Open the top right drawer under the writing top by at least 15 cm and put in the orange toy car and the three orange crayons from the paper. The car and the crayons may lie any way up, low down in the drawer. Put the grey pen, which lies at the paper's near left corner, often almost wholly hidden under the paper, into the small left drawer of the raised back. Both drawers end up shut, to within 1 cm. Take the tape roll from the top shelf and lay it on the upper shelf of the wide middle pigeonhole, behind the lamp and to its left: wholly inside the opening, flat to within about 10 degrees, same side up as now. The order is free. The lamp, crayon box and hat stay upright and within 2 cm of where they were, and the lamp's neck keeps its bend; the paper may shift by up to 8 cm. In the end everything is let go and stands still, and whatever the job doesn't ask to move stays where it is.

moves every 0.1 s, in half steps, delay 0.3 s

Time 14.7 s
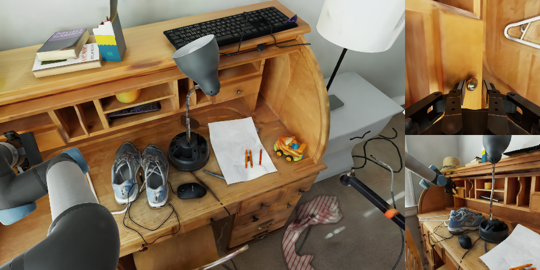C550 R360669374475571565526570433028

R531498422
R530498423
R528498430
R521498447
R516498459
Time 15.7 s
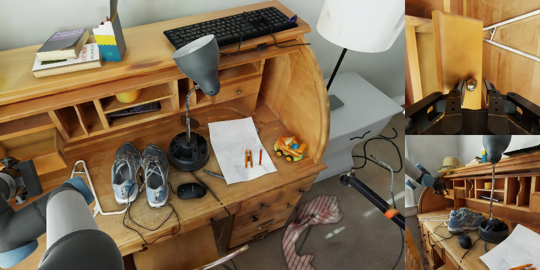C550 R369669352475571565526570434028

hold
R510478480
R521460462
R551460458
R573476472499500503500
R615494484497500503500
R641500488495500504500
R663504489495500504500
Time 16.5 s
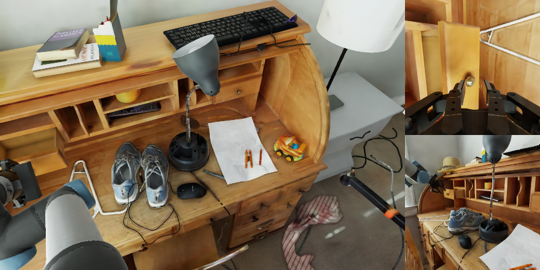C550 R375664346475572565526570433028

R663502491495500504500
R665502490495498504500
R665504490495498504500
R665504490495500504500
R663504491495500504500
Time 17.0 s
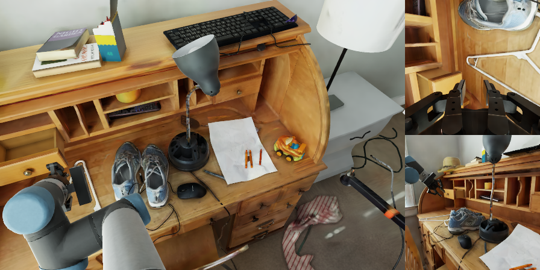C550 R407665343473574562524568430028

R664506493495500504500
R666510492
R665518497494500502500
R664524499494500502500
R662532506493500504500
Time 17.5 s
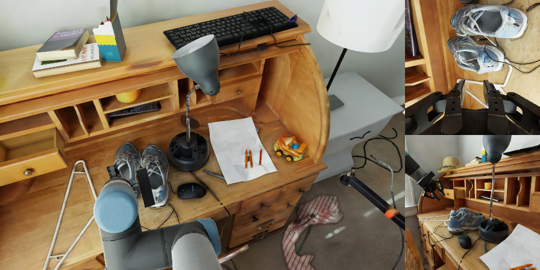C550 R444667341470575559523565428028

R661538509495500504500
R656546512495498504500
R654554515494498502500
R654560519494500502500
R652564522494500502500
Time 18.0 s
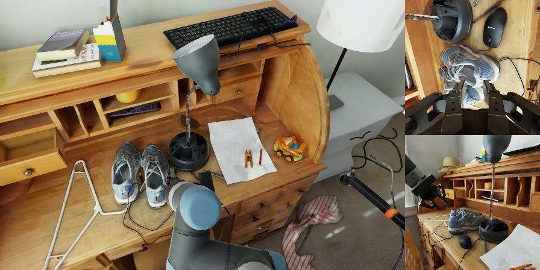C550 R481673342468577555521562425028

R653562524495500504500
R651562524495500504500
R653562524495500504500
R654564526
R651566524494500502500
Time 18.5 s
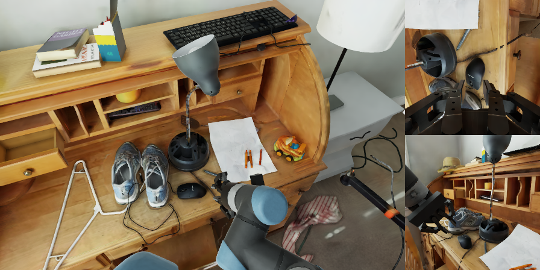C550 R515687346466579551521559422028

R649570525
R633588522494500502500
R620604520
R591620514497498503500
R576628513
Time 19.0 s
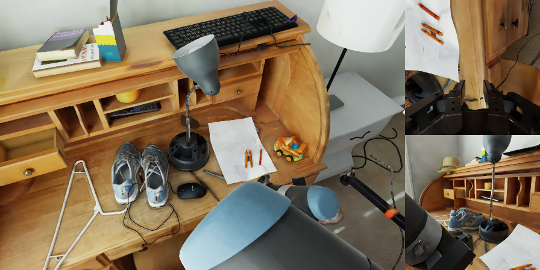C550 R549702351465580548520557420028

R551614509
R540598508498500501500
R520552504
R511524503
R504500501
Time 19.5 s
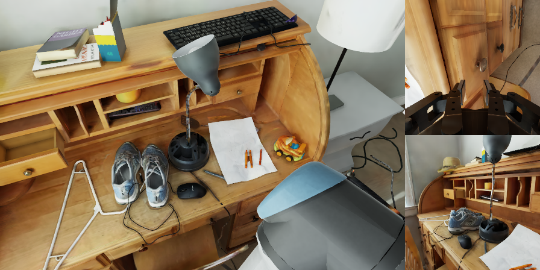C550 R566728354463581546519555419028

R504500501
hold
hold
hold
hold
R491522511
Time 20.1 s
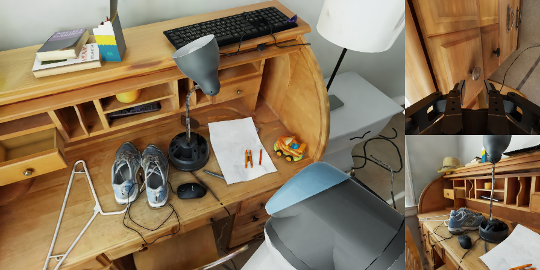C550 R568732354463581546519555419028

R482544523
R479554526
R482544521
R485534518
R485530518
R491518511
R493508504
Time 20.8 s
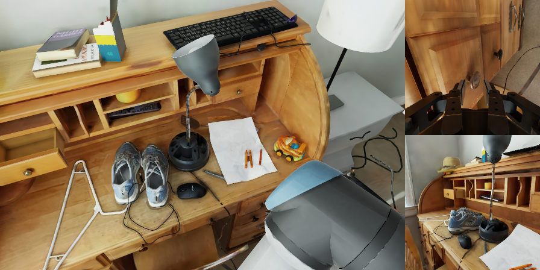C550 R565741358463581546519555419028

hold
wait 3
R503500489
R507500477
R518500452
R524498438
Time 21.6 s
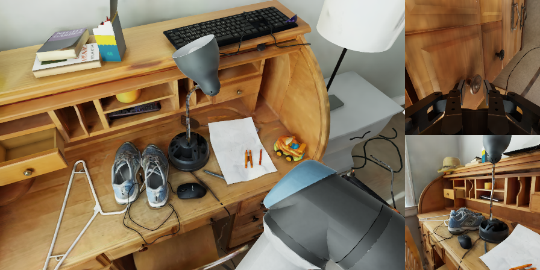C550 R564744360463581546519555419028

R533498415
R536498404
R539498395
R539498395
R542500396
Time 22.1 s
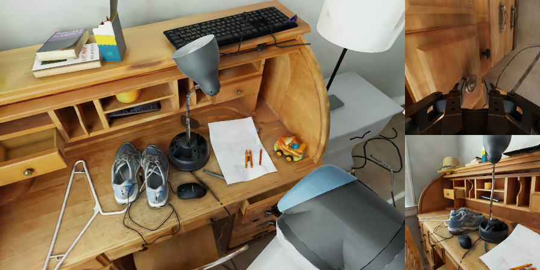C550 R569744348463581546520555419028

R540500397
R535498409
R529498421
R523498440
R517500450
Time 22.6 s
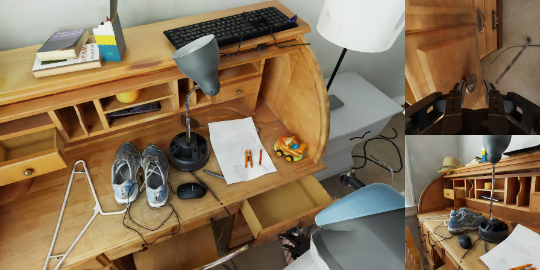C550 R577744325463581546519555419028

R510500472
R504500486
R501498496
R501498496
hold
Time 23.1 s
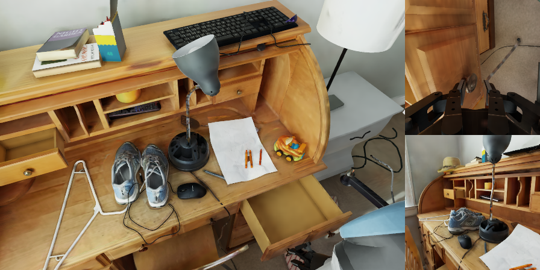C550 R582744314463581546519555419028

hold
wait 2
R507476489500502500500
R517454480
R511424490496508495500
R498410507491512492500
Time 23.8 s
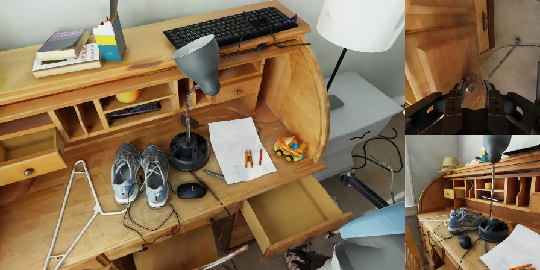C550 R582744313463581546519555419028

R479404538485522486506
R475408559480526483506
R466428589474534479516
R464442602472538478511
R463452613471542476519
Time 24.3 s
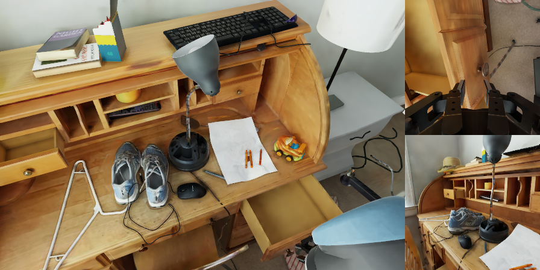C550 R582726315472586543514548413031

R466450614471542476510
R467450618471540476518
R466450622471540476511
R479454629474536477516
R489458634477534480508
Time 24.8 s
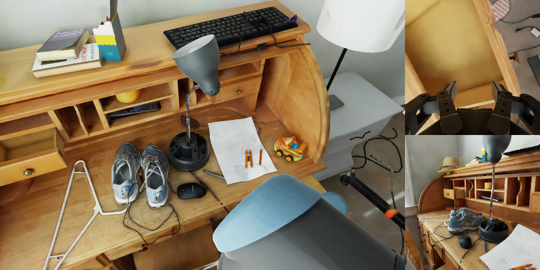C550 R574714337500597526492526404053

R507468639482526485510
R516474638486522488505
R526480637486516490507
R528480638489516491500
R530482637489516491507
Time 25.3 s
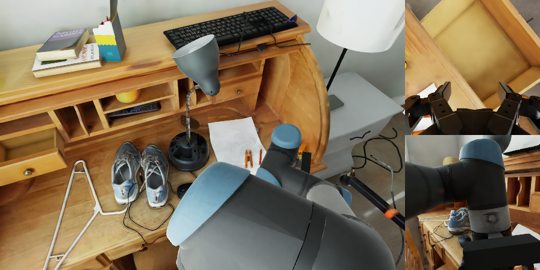C550 R572704366519598504469510405071

R530482637489516491500
R528482636489516491507
R528482636489516491500
R523486615491514492505
R518490595492510494500
